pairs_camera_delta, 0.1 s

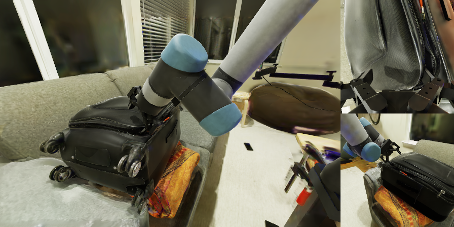R -110 18 457, -49 44 76, 52 84 -15, 85. Camera 610, -1 -90 -43

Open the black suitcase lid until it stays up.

position x=+4 y=-11 z=-7 rotation rx=+7.3 ry=-2.8 rz=+6.5 grip=+1
